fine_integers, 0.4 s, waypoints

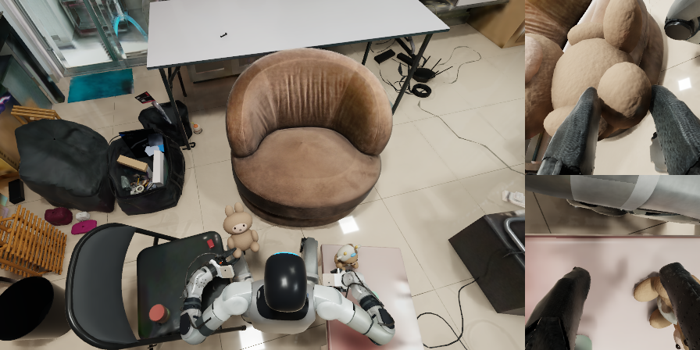R 133 -235 418, 18 25 -95, 98 3 19, 50. L 186 183 535, 66 -68 -32, -63 -28 -72, 29. Camera -171 46 1637, 56 3 -82, 5 -100 -1
13256,-23505,41789,-21094,-22188,-4777,4961,18648,18284,53528,-16977,18575,-18122,2889

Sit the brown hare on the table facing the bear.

16749,-19580,45803,-19780,-18331,-8303,4882,19165,14939,53279,-12959,22038,-17496,0
